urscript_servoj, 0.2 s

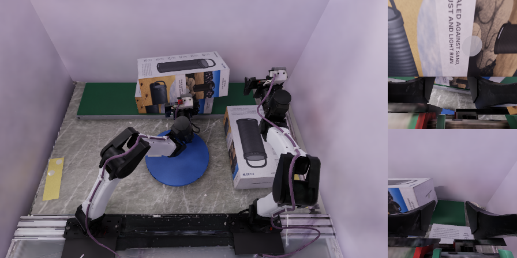R joints -7 86 53 40 -12 1, 481 -324 308, 98 10 15, 10 -99 1, 85. L joints -49 130 79 66 -57 13, 474 -13 179, 98 16 14, 16 -99 0, 85. Camera -184 -18 956, 55 -6 -83, -4 -100 5
servoj([-0.1153, 1.4952, 0.9326, 0.7065, -0.2164, 0.0163]) # right
rq_move(0) # right
servoj([-0.8517, 2.2728, 1.3705, 1.1522, -0.9946, 0.2239]) # left
rq_move(1) # left

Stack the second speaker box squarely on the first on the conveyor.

servoj([-0.1126, 1.5079, 0.9289, 0.7103, -0.2090, 0.0241]) # right
rq_move(1) # right
servoj([-0.8489, 2.2741, 1.3464, 1.2651, -0.9928, 0.2145]) # left
